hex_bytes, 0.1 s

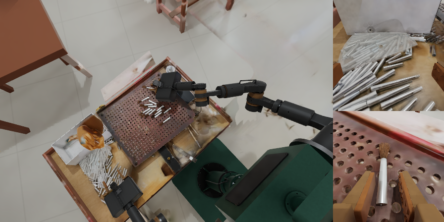R -73 943 384, -77 60 22, 26 -1 97, 19. L -249 940 -57, -62 36 70, 76 3 65, 72. Camera 1016, 0 96 26, 100 0 0

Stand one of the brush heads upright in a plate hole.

800800800800800800BC3800800800800800800001
